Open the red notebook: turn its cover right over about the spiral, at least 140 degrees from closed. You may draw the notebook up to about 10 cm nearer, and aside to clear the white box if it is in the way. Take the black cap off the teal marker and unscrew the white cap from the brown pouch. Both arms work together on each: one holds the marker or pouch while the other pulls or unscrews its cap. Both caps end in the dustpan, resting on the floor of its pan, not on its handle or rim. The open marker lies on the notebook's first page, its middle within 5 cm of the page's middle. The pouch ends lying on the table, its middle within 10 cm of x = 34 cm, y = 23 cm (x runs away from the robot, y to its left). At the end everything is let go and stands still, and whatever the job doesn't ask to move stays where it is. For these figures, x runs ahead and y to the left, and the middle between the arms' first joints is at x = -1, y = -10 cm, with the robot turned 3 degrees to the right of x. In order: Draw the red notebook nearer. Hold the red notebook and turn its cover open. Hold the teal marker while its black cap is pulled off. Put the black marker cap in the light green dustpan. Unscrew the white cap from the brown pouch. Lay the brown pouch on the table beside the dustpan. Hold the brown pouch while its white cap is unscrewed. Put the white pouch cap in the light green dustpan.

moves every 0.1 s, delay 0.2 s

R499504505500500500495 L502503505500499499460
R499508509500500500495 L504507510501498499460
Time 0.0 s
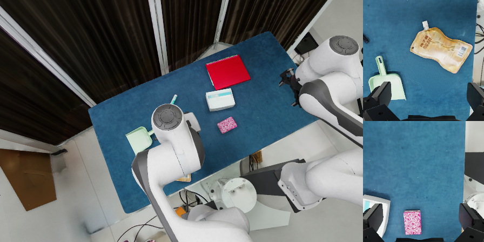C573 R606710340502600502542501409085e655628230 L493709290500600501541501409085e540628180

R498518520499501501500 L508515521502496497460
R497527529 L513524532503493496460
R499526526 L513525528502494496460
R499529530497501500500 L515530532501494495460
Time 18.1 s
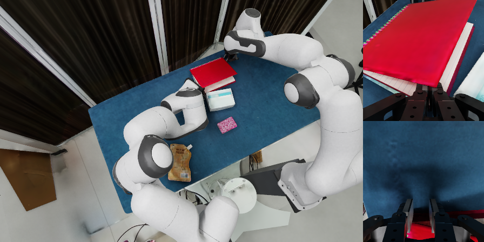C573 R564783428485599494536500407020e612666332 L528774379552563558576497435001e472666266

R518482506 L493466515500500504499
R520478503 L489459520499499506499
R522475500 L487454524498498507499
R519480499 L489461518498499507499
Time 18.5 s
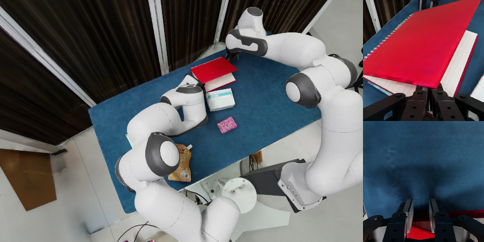C573 R567781428485599494535499406020e613665332 L527770383552563558577496436001e477662267

R518483491 L488462521497498508499
R517486485 L486465523496497508499
R515490486 L488473518497497507499
R515489483 L486474524497497507499
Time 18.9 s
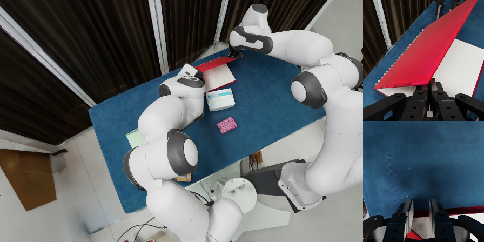C573 R570776426485599493534499406020e615660330 L524760391548566558579496438001e487653268

R514489481502499501500 L485475528496496507499
R512490486503499502500 L486481523496497506499
R512490483503499502500 L485482529496496506499
R512489481503499502500 L484484533496496506499
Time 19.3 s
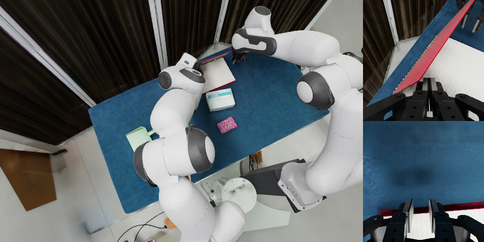C573 R573774419486599491534496406020e616654327 L521754398543570557581497442001e496649270

R510490486503499502500 L486487528497496505499
R510489484504498502500 L484490533497496505499
R511488482504498502500 L483495538496495505499
R509490487504499502500 L486499533497496504499
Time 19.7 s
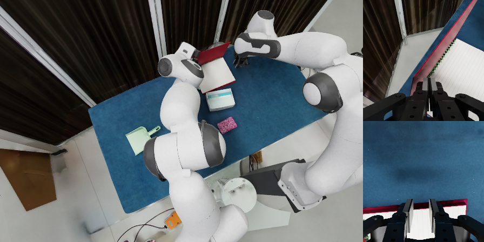C573 R575773412486599491534496406020e617648323 L517750407538574555584498445001e503650274

R510489484504499502500 L484505538497496504499
R511488482504499503500 L483511541497496504499
R511487478504499503500 L479514532496495504499
R512486475503499502500 L476514523496495505499
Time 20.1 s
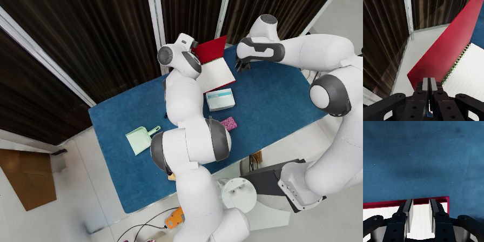C573 R577771405486599491534496406020e619643318 L513749415533578553586498449001e507653278

R512486476504499502500 L476511500496496504540
R511486478504499502500 L476506482496497504540
R510487484504499502500 L479501474496498503540
R509488486504499502500 L480498462496498503533
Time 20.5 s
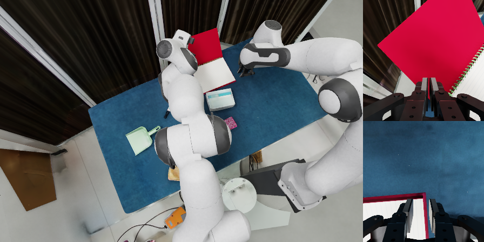C573 R579769396486599490534496406020e621638313 L507754419528582550588498453008e508659282

R508489489504499502500 L481494452496499503525
R507489489504499502500 L481492444496499504517
R505490494504499502500 L485490452498499504509
R500490496504498503500 L485490450498500504500
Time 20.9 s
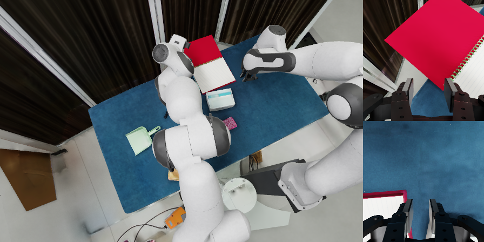C573 R582767389486599490534495406020e623633307 L502757412526584547589497455040e507656280

R496491496504497503500 L486491448499500504500
R493491496504496503500 L484492444499500504500
R493492499504497502500 L487492453499500503500
R486492501504495502516 L487492451499500503500
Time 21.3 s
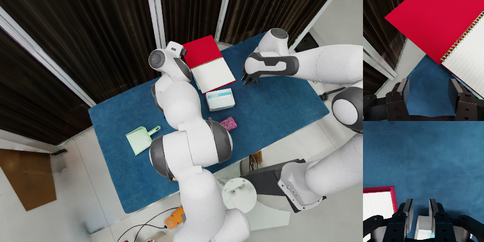C573 R582766384486598490536495407020e624631304 L498756400524587544590497456045e507648274

R478493502504493503516 L487492450499499504500
R472493502504492503513 L486493445499499504500
R477494504504493502500 L489493454500500504500
R471495506504492502500 L488495452500500504500
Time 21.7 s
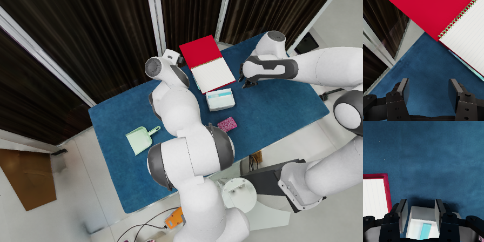C573 R577765380486598489540496408034e623630302 L493756389523588541590496457045e506642268

R466495509504491502500 L487496450500500504500
R458495510504489502500 L485498446499500504500
R465495514503490502500 L488497455499500504500
R463498515503489502500 L488499454499500504500
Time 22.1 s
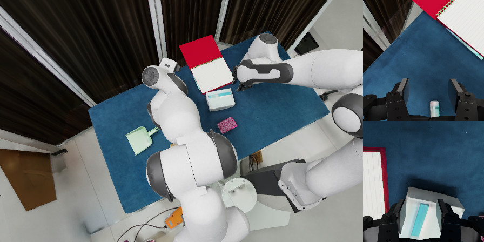C573 R569764375486598488546496411036e621630301 L490757377521590539591496458045e507637262

R462500516502489501500 L488501453500500504500
R458502515501488501500 L486503448499500505500
R465503516501490500500 L488502456500500505500
R462503515501489500500 L487502454499500505500
